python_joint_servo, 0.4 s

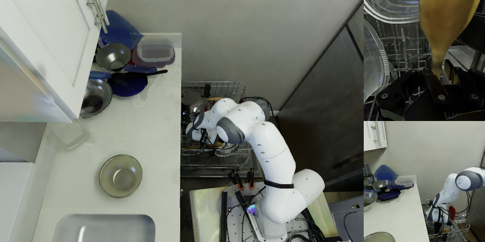R joints 29 57 1 -115 49 166 -102, 433 237 -307, -12 16 -98, -99 9 14, 29. Camera -108 419 1123, 46 -4 -89, -9 -100 0
arm.servo_j([0.498, 0.991, 0.022, -2.001, 0.848, 2.900, -1.778])
arm.gripper.move(0.029)

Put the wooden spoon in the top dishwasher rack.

arm.servo_j([0.464, 1.029, 0.051, -1.958, 0.882, 2.919, -1.826])
arm.gripper.move(0.000)
